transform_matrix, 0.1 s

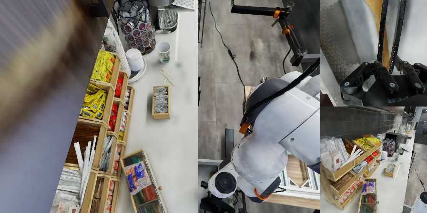R 261 270 -117, -1 1 -100, 98 -17 -2, 37. Camera 393 352 932, 17 -44 -88, -98 -14 -12
matrix: 0.174 0.985 -0.015 0.261 0.985 -0.174 0.007 0.270 0.005 -0.016 -1.000 -0.117; gripper: 0.037

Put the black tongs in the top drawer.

matrix: 0.173 0.985 -0.003 0.264 0.985 -0.173 0.005 0.262 0.005 -0.004 -1.000 -0.126; gripper: 0.000
